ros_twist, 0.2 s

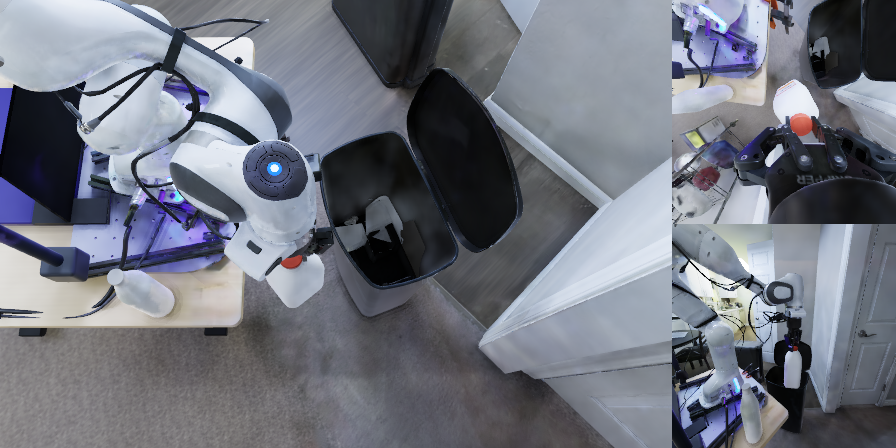R 259 -269 285, -3 -2 -100, 99 11 -3, 40. Camera 336 -501 1206, 0 30 -96, 100 -1 0

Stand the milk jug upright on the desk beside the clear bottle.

twist: {linear: {x: -0.136, y: -0.052, z: -0.008}, angular: {x: -0.02, y: -0.04, z: -0.74}}
gripper: {position: 0.004}
